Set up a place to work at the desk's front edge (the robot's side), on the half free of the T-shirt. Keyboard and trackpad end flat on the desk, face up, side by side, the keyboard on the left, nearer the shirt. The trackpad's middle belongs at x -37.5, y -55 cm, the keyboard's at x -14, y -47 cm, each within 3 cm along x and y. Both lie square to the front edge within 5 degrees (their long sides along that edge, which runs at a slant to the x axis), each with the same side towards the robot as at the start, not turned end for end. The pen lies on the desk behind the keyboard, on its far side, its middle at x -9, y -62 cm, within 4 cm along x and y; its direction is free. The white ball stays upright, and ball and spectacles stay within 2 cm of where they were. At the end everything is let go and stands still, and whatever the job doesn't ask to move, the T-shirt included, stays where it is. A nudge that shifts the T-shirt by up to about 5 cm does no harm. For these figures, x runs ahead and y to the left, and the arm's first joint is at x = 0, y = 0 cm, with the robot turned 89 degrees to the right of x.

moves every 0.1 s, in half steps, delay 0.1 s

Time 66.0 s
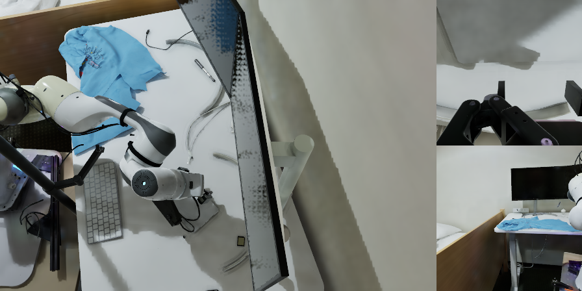C563 R488783353538587532435501576070e358715391

R528564511504496497500
R522540509
R521522503
R514510494504500495500
R508506488504500495500
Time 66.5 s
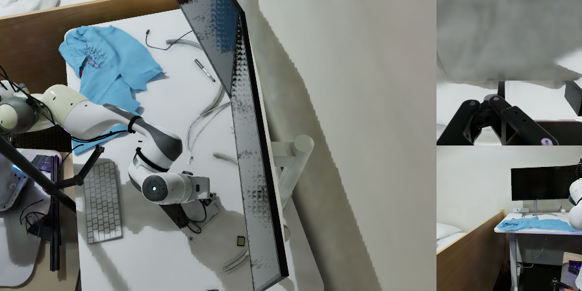C563 R490791355536587533432500573070e361721388

R496508480503498499500
R488510479500496500500
R481510480499494502500
R474510481497492505500
R468510480497492507500
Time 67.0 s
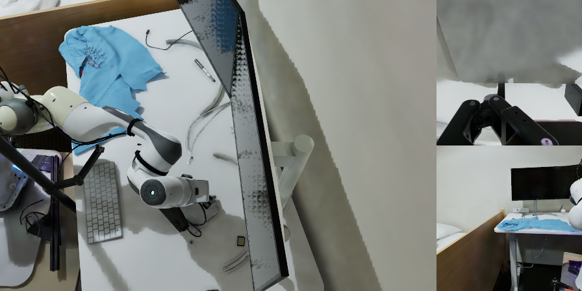C563 R490791352536587533431501572070e361721387

R461510475496490509500
R458512471495490511500
R455512469495490511500
R456510467495492511500
R455510469495492511500
